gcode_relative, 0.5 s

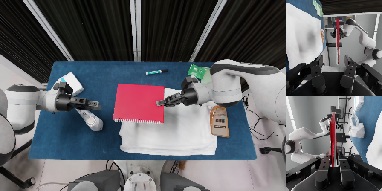R 411 -76 225, -29 96 0, 3 1 -100, 11. L 387 204 220, -3 -100 -9, -6 -9 99, 55. Camera 189 -5 858, 38 1 -93, 5 -100 1

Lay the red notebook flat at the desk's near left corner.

T1 G91 G1 X6.6 Y10.1 Z2.6 A-0.5 B0.0 C2.8 S0.0
T2 G91 G1 X4.2 Y-12.1 Z-1.2 A-2.5 B3.0 C2.8 S55.0
